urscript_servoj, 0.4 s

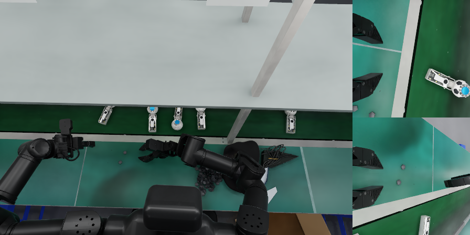R joints -48 -23 71 -105 -33 45 26, 362 183 59, 1 73 -68, 100 1 2, 38. L joints -80 97 -86 -107 126 55 39, 377 474 103, 25 5 -97, 17 -98 0, 66. Camera 38 -19 1224, 42 2 -91, 5 -100 0
servoj([-0.8334, -0.4022, 1.2450, -1.8278, -0.5723, 0.7873, 0.4490]) # right
rq_move(165) # right
servoj([-1.3964, 1.6855, -1.5039, -1.8656, 2.2050, 0.9648, 0.6872]) # left
rq_move(99) # left

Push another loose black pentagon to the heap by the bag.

servoj([-0.7668, -0.1229, 1.2266, -1.4978, -0.5042, 0.6443, 0.3838]) # right
